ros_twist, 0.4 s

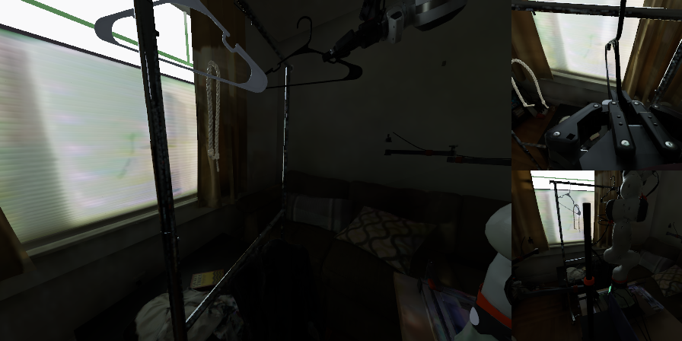R 449 -179 1107, 90 24 -35, 26 -97 0, 7. Camera 266 506 802, 59 -79 -18, -80 -60 0

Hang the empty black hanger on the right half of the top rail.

twist: {linear: {x: 0.002, y: -0.002, z: -0.001}, angular: {x: 0.00, y: 0.00, z: -0.01}}
gripper: {position: 0.000}
